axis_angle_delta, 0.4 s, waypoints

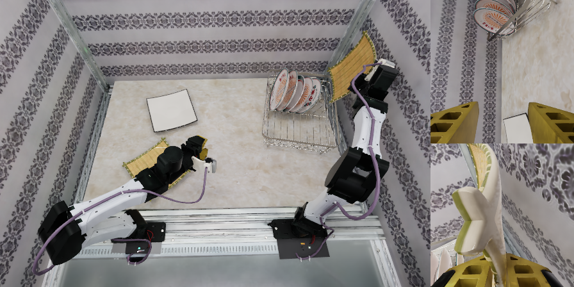R 466 -542 303, 85 -36 -38, -45 -88 -18, 8. L 255 45 211, 73 -62 -30, -38 0 -93, 41. Camera -160 5 952, 49 0 -87, -2 -100 -1

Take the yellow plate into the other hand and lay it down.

right position: -1.4 1.2 5.8; rotation: -0.52 -0.79 0.33 5.1; gripper: 0.0
left position: -0.2 -2.6 -0.2; rotation: 0.33 -0.70 -0.63 7.2; gripper: 4.2
